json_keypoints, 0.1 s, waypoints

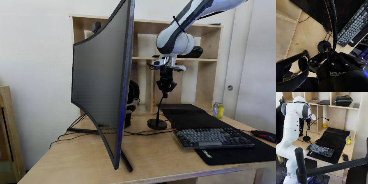R 622 155 229, 3 0 -100, -88 -47 -3, 8. Camera 21 417 362, 97 -16 -17, -16 -99 1
{"arm": {"points": [618.8, 155.0, 348.8, 634.8, 161.8, 229.2, 610.2, 148.6, 228.4]}}

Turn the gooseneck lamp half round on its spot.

{"arm": {"points": [679.4, 150.2, 348.7, 691.4, 148.2, 228.9, 672.1, 143.0, 228.8]}}
